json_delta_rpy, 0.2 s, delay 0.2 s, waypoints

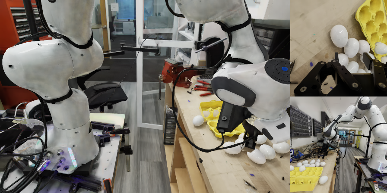R 593 -1 81, 25 40 -88, 45 76 47, 57. Camera 217 -472 489, 3 89 -45, 100 -2 2

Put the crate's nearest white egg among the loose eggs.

{"arm": {"position": {"x": 7.2, "y": 3.4, "z": 6.0}, "rotation": {"roll": 1.6, "pitch": -0.4, "yaw": 0.6}, "grip": 0.66}}
